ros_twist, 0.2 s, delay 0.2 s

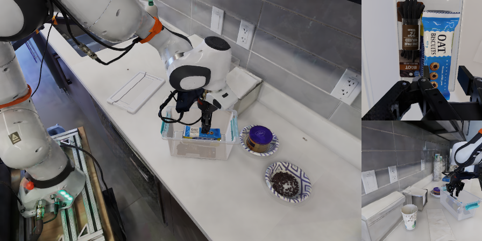R 529 -70 105, -1 2 -100, 52 86 2, 43. Camera 213 -518 758, 29 59 -75, 90 -44 0

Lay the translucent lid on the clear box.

twist: {linear: {x: -0.067, y: 0.215, z: 0.077}, angular: {x: 0.01, y: 0.00, z: 0.75}}
gripper: {position: 0.043}
